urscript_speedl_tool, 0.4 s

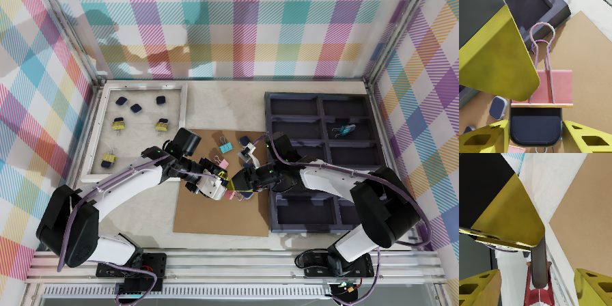R 6 819 364, -90 39 -20, 30 89 35, 53. L -31 820 375, 70 71 -2, -48 45 -75, 38. Camera 960, -1 86 51, 100 1 0

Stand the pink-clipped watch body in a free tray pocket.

speedl(in_tool([0.002, 0.001, -0.001, 0.00, 0.01, 0.01]), a=5) # right
rq_move(230) # right
speedl(in_tool([0.000, 0.000, 0.000, 0.00, 0.00, 0.00]), a=5) # left
rq_move(183) # left
